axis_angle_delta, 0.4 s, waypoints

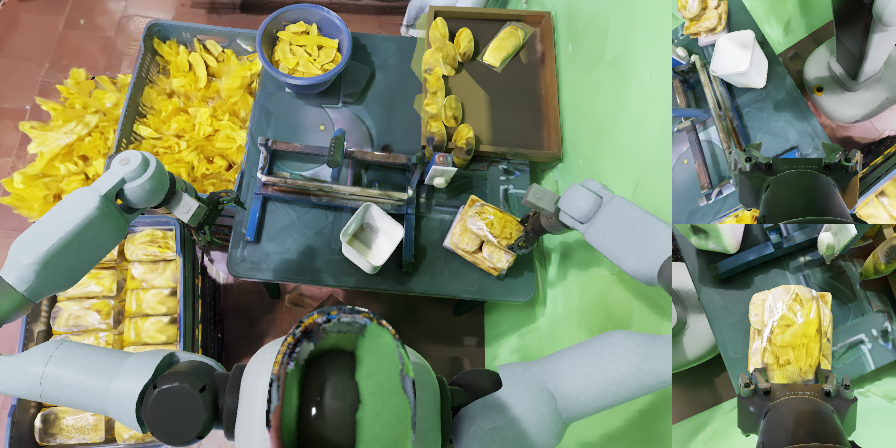R 400 -424 128, 6 11 -99, 90 -43 0, 73. L 349 249 242, 2 -38 -93, -84 49 -22, 90. Camera 47 9 1297, 29 1 -96, 6 -100 1

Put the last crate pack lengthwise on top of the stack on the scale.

right position: 0.0 0.0 -1.0; rotation: 0.89 0.04 0.45 0.2; gripper: 3.3
left position: 0.0 0.0 0.0; rotation: 0.82 -0.04 -0.57 0.1; gripper: 9.0
